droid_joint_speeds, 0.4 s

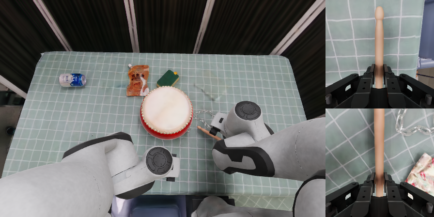R joints 4 -3 -22 -170 -35 161 -85, 282 -331 44, -9 -14 -99, 83 -55 0, 15. L joints -21 -3 -34 -169 11 161 -14, 182 8 49, 2 12 -99, -99 11 -1, 14. Camera 120 -35 856, 37 -2 -93, -1 -100 1

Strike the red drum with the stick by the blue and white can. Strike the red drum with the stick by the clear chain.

[0.00, 0.00, 0.00, 0.00, 0.00, 0.00, 0.00, 1.00, 0.02, -0.01, -0.02, 0.00, -0.02, 0.00, 0.02, 1.00]
